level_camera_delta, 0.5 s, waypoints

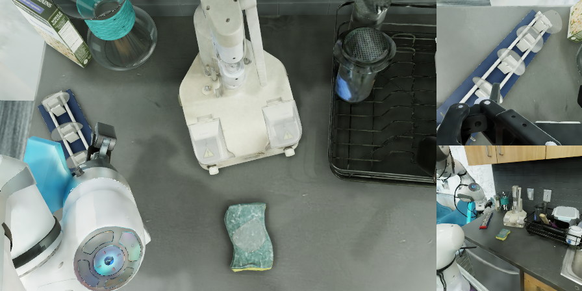R -288 762 231, -38 76 53, 36 -41 84, 87. Camera 888, -10 95 31, 99 10 0

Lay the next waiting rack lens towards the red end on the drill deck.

R456516525489543531501
